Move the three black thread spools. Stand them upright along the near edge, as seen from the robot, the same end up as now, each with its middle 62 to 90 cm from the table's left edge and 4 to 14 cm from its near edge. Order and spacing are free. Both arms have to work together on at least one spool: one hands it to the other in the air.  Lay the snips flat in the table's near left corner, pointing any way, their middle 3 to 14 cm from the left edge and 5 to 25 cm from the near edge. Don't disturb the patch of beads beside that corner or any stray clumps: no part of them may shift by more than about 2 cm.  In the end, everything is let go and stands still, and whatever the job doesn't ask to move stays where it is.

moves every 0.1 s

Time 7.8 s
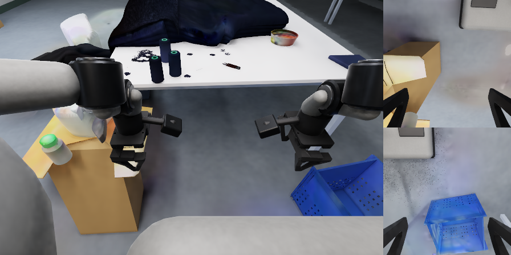C546 R561596321501600499500501600089e612511262 L465596321498600498505498400089e416511262

R501479500e504478506 L499479501e496478506
R501485499e504482507 L499485500e495482506
R500484499e504482506 L499484500e496482506
R500483499e504481506 L499482501e496480505
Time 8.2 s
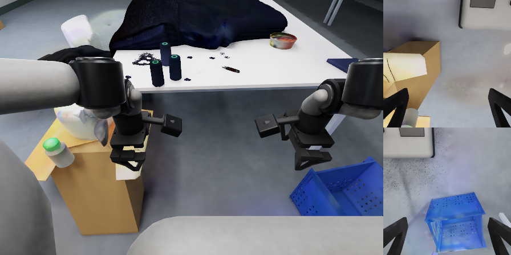C546 R561596321501600499500501600089e612511262 L465596320498600498505498400089e416511262

R501487499e504484506 L499485502e495484506
R501485498e505482507 L499485500e495482507
R501483498e505480507 L499484500e495480507
R501487498e504484506 L499486499e495484506
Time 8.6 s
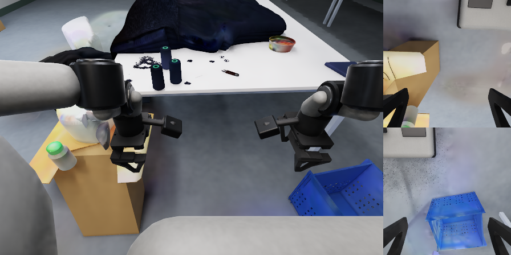C546 R561597321501600498500502600089e612512262 L465597320498600497505497400089e416512262

R500489499e504487505 L499488502e496488505
R501495499e503493505 L499494501e497493505
R501498499e503496505 L499497500e497495505
R501498499e504496505 L498498501e496496505
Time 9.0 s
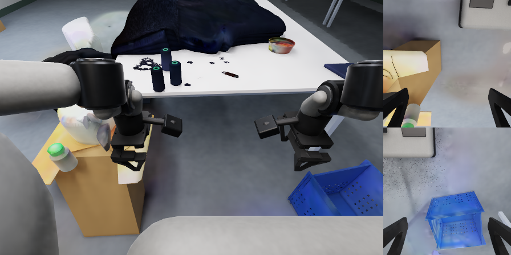C546 R561597321501600499500501600089e612512262 L465597321498600498505498400089e416511262

R501499499e504496505 L498499500e496497505
Re504497505 Le496497505
Re504497505 Le496497505
Re504497505 L499498500e496496505
Re503496505 L499498500e496496505
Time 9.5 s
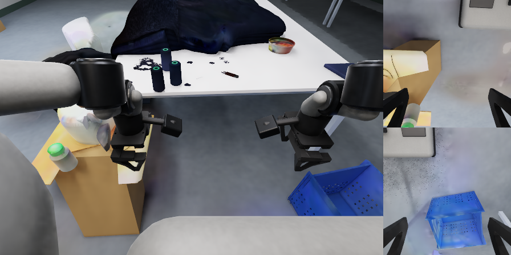C546 R561597321501600499500501600089e612512262 L465597321498600498505498400089e416511262

Re503496505 Le496497505
B505500500
B510500500
B515501500
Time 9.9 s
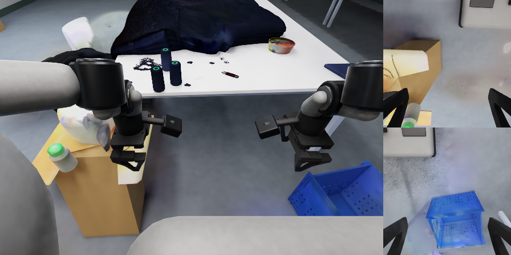C546 R561597321501600498500502600089e612511262 L465597321498600498505498400089e416511262

B518501500
B519502500
B519502500
B519502500
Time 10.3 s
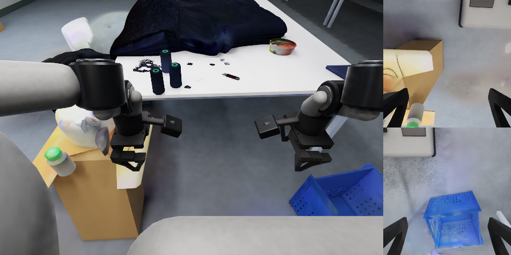C546 R561597321501600499500501600089e612511262 L465597321498600498505498400089e416511262

B519502500
B519502500
B519502500
B519502500
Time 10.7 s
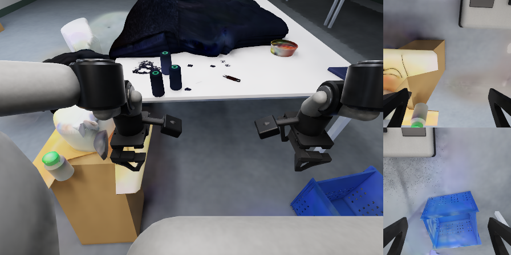C546 R561597321501600499500501600089e612511262 L465597321498600498505498400089e416511262

B519502500
B519502500
B520502500
B520502500
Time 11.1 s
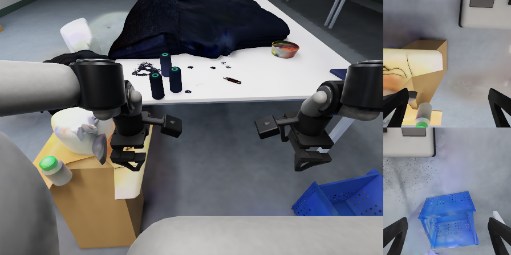C546 R561597321501600499500501600089e612511262 L465597321498600498505498400089e416511262

B520502500
B519502500
B519502500
B519502500
